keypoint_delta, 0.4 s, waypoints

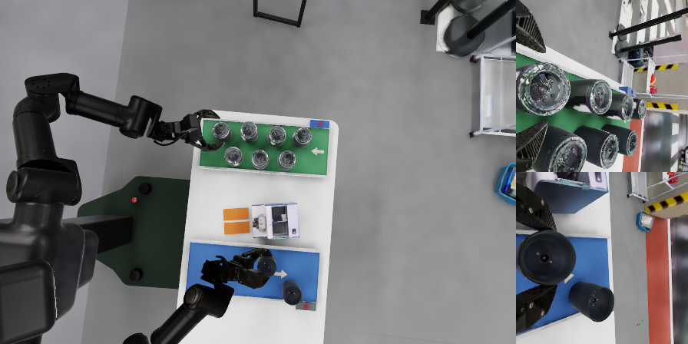R 38 1154 -255, 69 71 -10, -14 0 -99, 69. L -134 1185 253, 81 58 14, 17 -1 -99, 94. Camera 1283, -1 100 8, 100 1 0

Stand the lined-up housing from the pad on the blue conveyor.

R552521499496499442498500525 L502499499499500504501500495
